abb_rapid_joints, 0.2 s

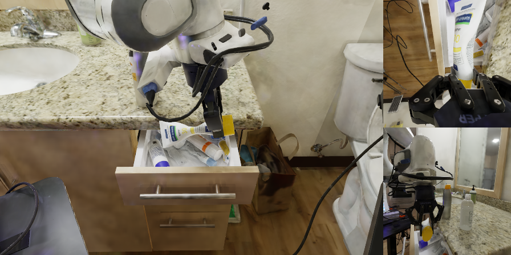R joints -85 19 -7 -127 -9 158 42, 603 -26 36, 19 -10 -98, 58 81 3, 35. Camera 330 -342 386, 42 63 -65, 84 -55 0
MoveAbsJ [-84.8,19.3,-6.8,-127.0,-9.4,157.7,41.6], vmax, fine, tool0;
g_MoveTo 35.1;

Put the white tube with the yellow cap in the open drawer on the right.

MoveAbsJ [-74.8,25.8,-17.4,-126.0,-21.3,166.2,57.0], vmax, fine, tool0;
g_MoveTo 0.2;
